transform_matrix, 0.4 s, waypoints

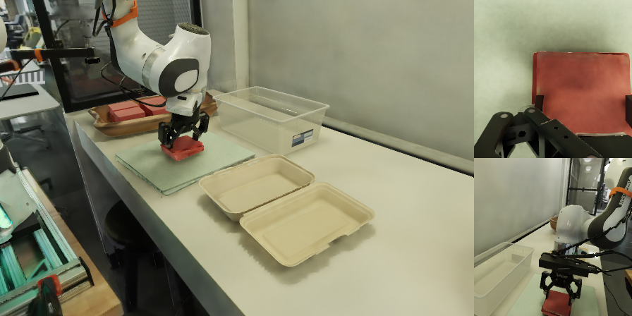R 451 54 31, 0 35 -94, 100 -7 -2, 77. Camera 25 -689 409, 58 68 -45, 75 -66 -5
matrix: 0.068 0.998 0.005 0.451 0.935 -0.066 0.348 0.054 0.348 -0.019 -0.937 0.031; gripper: 0.077

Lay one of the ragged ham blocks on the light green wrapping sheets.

matrix: 0.080 0.997 0.024 0.452 0.938 -0.083 0.337 0.053 0.337 -0.005 -0.941 0.029; gripper: 0.037
